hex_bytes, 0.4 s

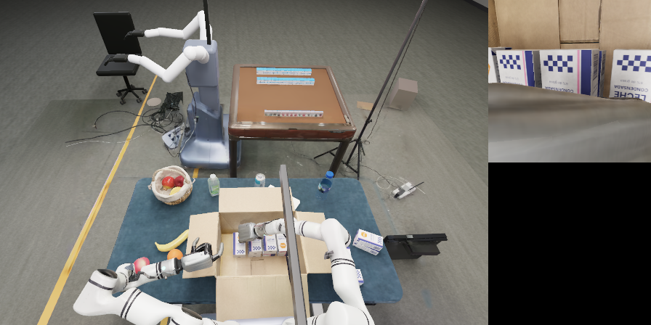R 61 1193 553, 39 92 -6, -92 39 -2, 80, tips -28 81 130, -43 148 141, -39 72 81, -50 83 67, -67 79 58. L -125 967 434, 24 53 81, 96 -4 -26, 87, tips 27 74 134, 48 149 144, 39 75 76, 52 82 65, 66 79 53. Camera 1277, 1 75 66, 100 -1 0

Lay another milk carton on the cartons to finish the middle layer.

80F7876DF7FA7F68232597FE7F280880080E7FE8008008008008008008008008007FC7FE802800800800194800800800800800800800800800800800800800800800
